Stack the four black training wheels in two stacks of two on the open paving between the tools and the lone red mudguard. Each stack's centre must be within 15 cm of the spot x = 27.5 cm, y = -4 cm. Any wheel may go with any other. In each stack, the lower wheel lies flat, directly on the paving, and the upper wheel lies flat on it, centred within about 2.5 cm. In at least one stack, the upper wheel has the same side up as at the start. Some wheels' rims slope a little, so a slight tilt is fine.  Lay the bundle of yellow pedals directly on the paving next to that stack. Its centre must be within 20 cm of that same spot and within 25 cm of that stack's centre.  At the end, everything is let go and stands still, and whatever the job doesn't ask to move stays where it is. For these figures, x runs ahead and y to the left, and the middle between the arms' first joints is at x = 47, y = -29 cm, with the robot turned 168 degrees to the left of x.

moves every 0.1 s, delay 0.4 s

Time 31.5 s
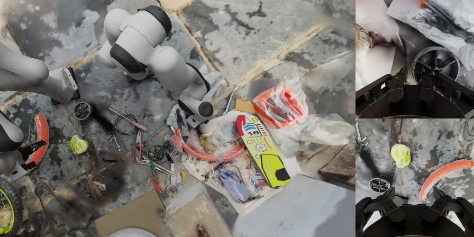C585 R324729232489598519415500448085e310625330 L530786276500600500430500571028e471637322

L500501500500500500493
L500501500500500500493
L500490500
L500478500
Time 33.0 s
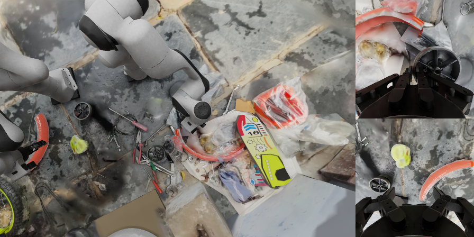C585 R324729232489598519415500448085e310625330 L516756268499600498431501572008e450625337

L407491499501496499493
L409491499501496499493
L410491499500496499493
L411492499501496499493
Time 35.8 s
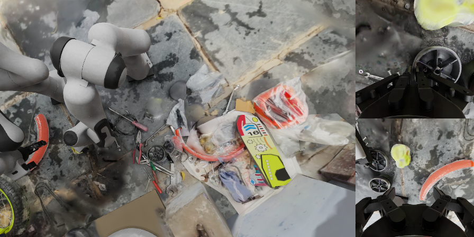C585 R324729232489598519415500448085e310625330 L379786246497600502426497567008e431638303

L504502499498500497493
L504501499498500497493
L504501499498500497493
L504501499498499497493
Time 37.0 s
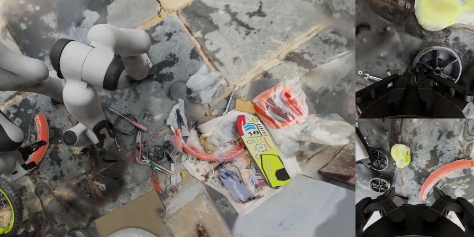C585 R324729232489598519415500448085e310625330 L378786246498600501425498566009e430639302

L502473502
L513454500
L526439499501501499500
L552441496501503498500
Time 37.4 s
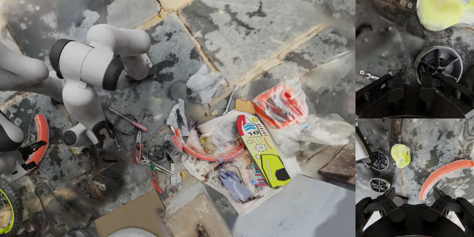C585 R324729232489598519415500448085e310625330 L379787245499600500425499566030e430638304

L575450495500504498500
L589468497501505498500
L593482499502505498500
L590492500502505499500
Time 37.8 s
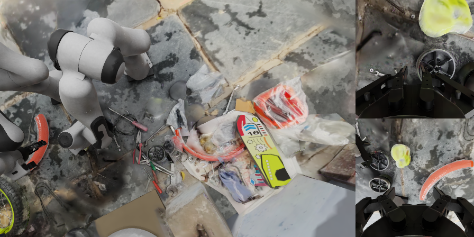C585 R324729232489598519415500448085e310625330 L380776242498600499425499566030e431634309

L586497499502505500500
L583500497502506500500
L582500495502506500500
L578502494502505501500
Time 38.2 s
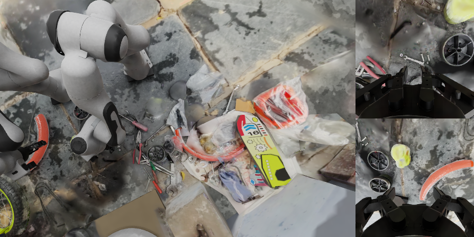C585 R324729232489598519415500448085e310625330 L408766235500600498427502568030e436628320

L574504491502505501500
L564510490502505502500
L555516490502505502500
L539523492503505502500
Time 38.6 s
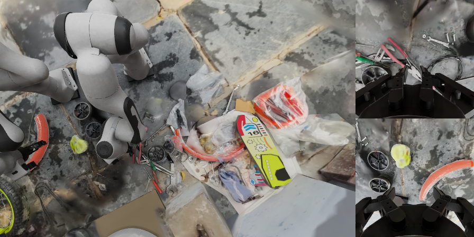C585 R324729232489598519415500448085e310625330 L434766232502600498429502570030e441628321

L526528494503504502500
L512525496502504502500
L503521497501503502500
L500513497500503502500
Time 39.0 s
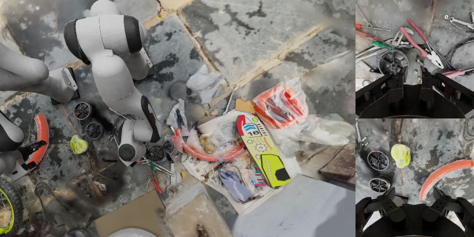C585 R324729232489598519415500448085e310625330 L452767229502600498430503571030e447630319

L499507497
L500503498
L500502498
L500502499
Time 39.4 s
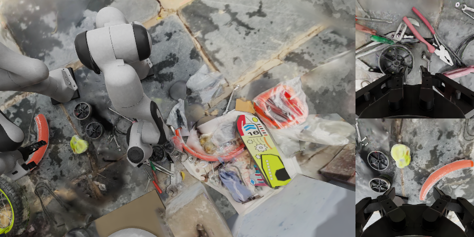C585 R324729232489598519415500448085e310625330 L457774229501600501431501573030e452633315

L500502499
L500502500
L500502500
hold
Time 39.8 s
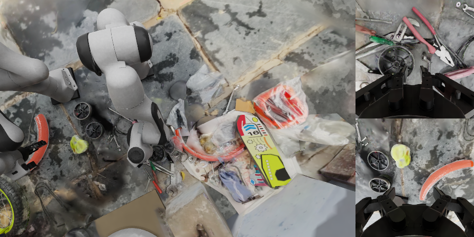C585 R324729232489598519415500448085e310625330 L457774228501600500432501573030e453634314

hold
hold
hold
L498499500
L498499500
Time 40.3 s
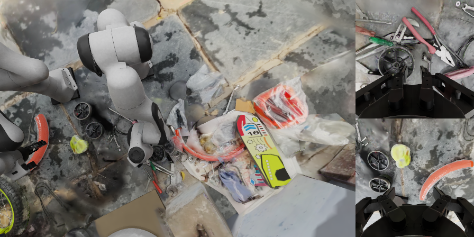C585 R324729232489598519415500448085e310625330 L457775228501600500433500574030e453634313

hold
hold
hold
hold
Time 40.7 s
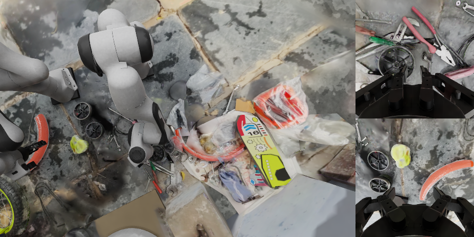C585 R324729232489598519415500448085e310625330 L457775228500600500433500574030e453634313

L500508501
L500515501
L500523501500501500500
L501528501
L502527500
L502525499
L501518498
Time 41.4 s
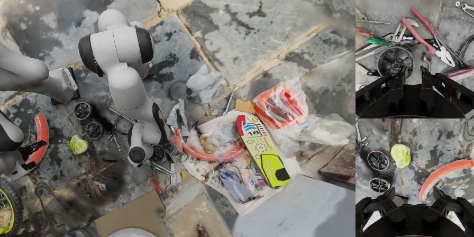C585 R324729232489598519415500448085e310625330 L457776228500600500433500575030e454635312

L500513496
L500508496
L501505496
L502503497
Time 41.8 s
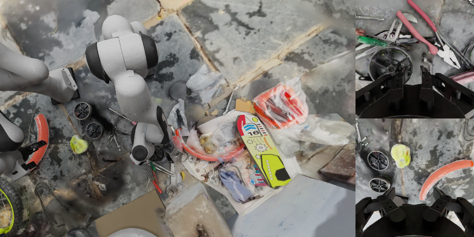C585 R324729232489598519415500448085e310625330 L457784229498600500435499576030e457638309

L502502497
L502502498500499498470
L501503498500499498470
L501503498500499498474
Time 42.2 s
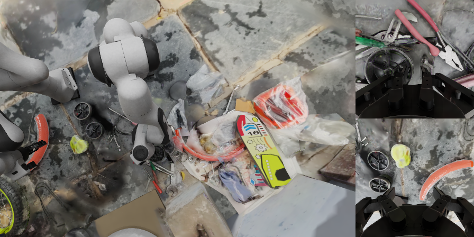C585 R324729232489598519415500448085e310625330 L457786229498600500435499576030e458639307

L500502499500499499483
L500502499500500499491
L500502499500500500491
L500502499500500500491
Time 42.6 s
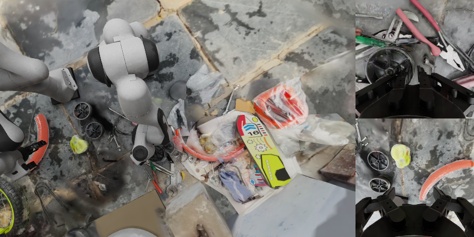C585 R324729232489598519415500448085e310625330 L457786228500600500434500575009e457639307

hold
hold
hold
L500491499
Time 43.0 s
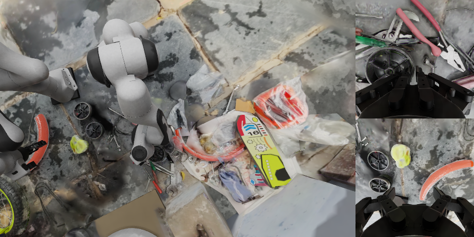C585 R324729232489598519415500448085e310625330 L457786228500600500434500575009e457639307

L500480499
L497459501500502500491
L494438503500504500491
L474430514500511500491
L457432528501517499491
L439450544502523498491
L430467555503527498491
L428481559503529498491
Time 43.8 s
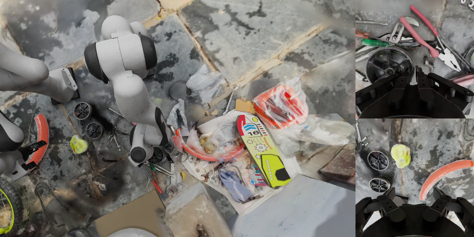C585 R324729232489598519415500448085e310625330 L455779226499600499435500576009e455636310

L430489559502531497491
L432493556502532497491
L433494553501532497491
L434495550500532497491
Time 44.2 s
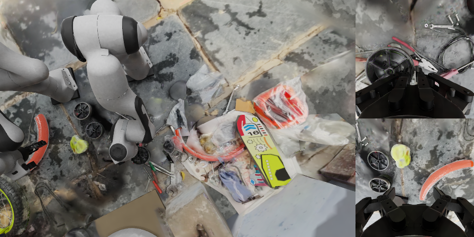C585 R324729232489598519415500448085e310625330 L432765233498600498457501590009e442628323

L434495548499532498491
L435497546499531498491
L436500544498530498491
L440507540498526498491
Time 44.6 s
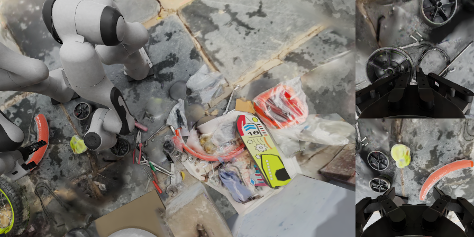C585 R324729232489598519415500448085e310625330 L408764246498600501488499599009e431625330

L444513538499523499491
L462522529499518499491
L475531521500513499491
L489533513502507500491
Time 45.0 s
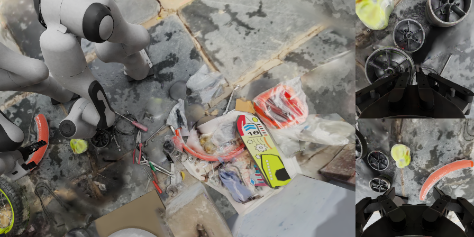C585 R324729232489598519415500448085e310625330 L387764257499600501515500599009e425624335

L496532508503503501491
L500525504503500502491
L500519501
L500512501
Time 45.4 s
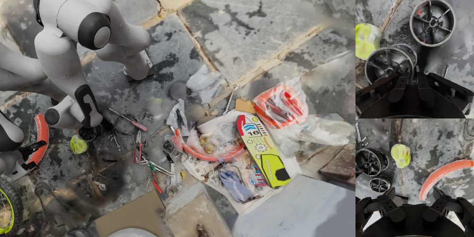C585 R324729232489598519415500448085e310625330 L373769265502600497535502594009e425626330

L500507501
L500504501
hold
hold
